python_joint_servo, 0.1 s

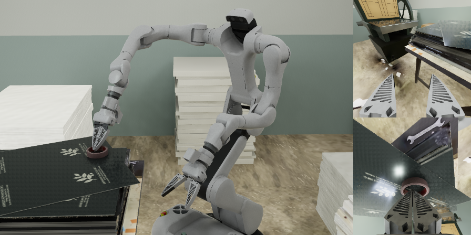R joints 26 -50 -121 -84 -68 26 16, 572 -236 136, 57 16 -80, -26 96 0, 0. L joints 67 -1 0 -102 0 54 0, 522 223 38, 78 -1 -63, -1 -100 1, 119. Base. Camera 1476 1182 880, -67 -66 -34, -71 71 0
right.servo_j([0.462, -0.871, -2.120, -1.464, -1.191, 0.455, 0.274])
right.gripper.move(0.000)
left.servo_j([1.172, -0.010, 0.003, -1.786, 0.007, 0.942, -0.005])
left.gripper.move(0.119)
base.move(0.000, 0.000, 0.000)

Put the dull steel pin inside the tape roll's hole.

right.servo_j([0.441, -0.867, -2.110, -1.453, -1.196, 0.459, 0.272])
